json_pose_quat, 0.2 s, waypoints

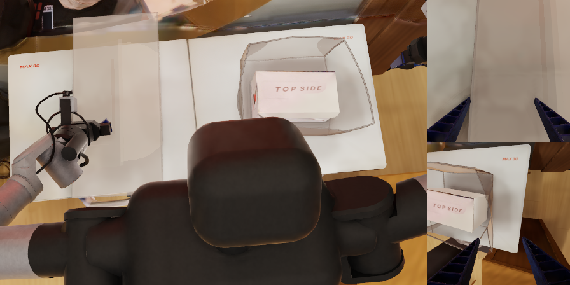R 344 -467 260, 11 29 -95, 8 -96 -28, 67. L 332 366 16, 54 -5 -84, -2 -100 4, 102. Camera 40 23 1239, 16 -1 -99, -9 -100 0
{"right": {"position": [0.344, -0.467, 0.260], "rotation": [0.143, -0.987, -0.032, -0.060], "gripper": 0.067}, "left": {"position": [0.332, 0.366, 0.016], "rotation": [0.023, 0.959, -0.005, 0.284], "gripper": 0.102}}

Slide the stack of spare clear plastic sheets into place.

{"right": {"position": [0.343, -0.467, 0.260], "gripper": 0.068}, "left": {"position": [0.332, 0.347, 0.017], "rotation": [0.030, 0.958, 0.001, 0.284], "gripper": 0.101}}
